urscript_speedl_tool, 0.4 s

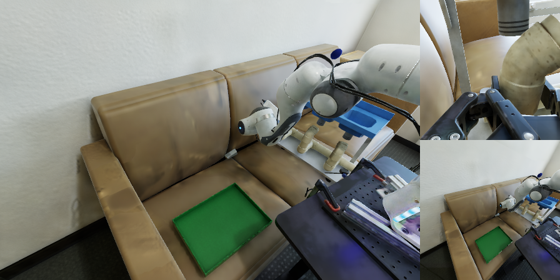R 492 640 938, 88 14 46, 45 9 -89, 49. Camera 820, 5 66 75, 100 -7 0

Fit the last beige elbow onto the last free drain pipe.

speedl(in_tool([-0.029, 0.001, 0.005, 0.05, -0.05, -0.16]), a=5)
rq_move(229)
